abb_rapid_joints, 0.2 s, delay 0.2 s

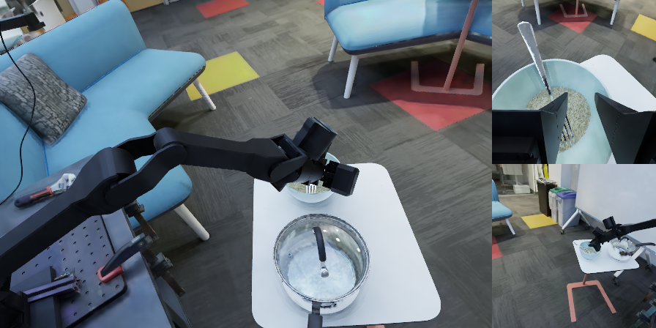R joints -6 165 126 -9 -16 -23, 664 -23 81, 68 21 -70, 36 -93 7, 34. Camera 322 -390 628, 27 66 -70, 84 -52 -18
MoveAbsJ [-6.2,164.9,126.5,-8.7,-16.3,-22.5], vmax, fine, tool0;
g_MoveTo 34.2;

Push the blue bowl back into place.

MoveAbsJ [-5.1,148.3,111.5,-15.1,-11.7,-19.2], vmax, fine, tool0;
g_MoveTo 64.0;
